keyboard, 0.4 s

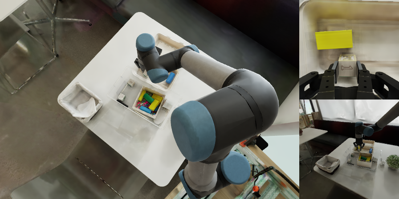R -14 894 389, 0 100 0, 88 -1 -48, 28. Camera 945, 0 97 25, 100 0 0

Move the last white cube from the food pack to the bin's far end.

> r61 x28
